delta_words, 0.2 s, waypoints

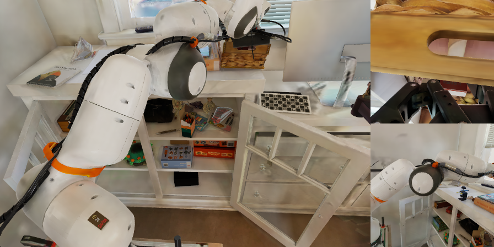R 253 390 987, 18 80 58, -98 10 17, 41. Camera 853, -4 64 76, 100 7 0

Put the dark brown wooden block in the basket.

R left 24 up 74 near 42 ccw 1 open 40
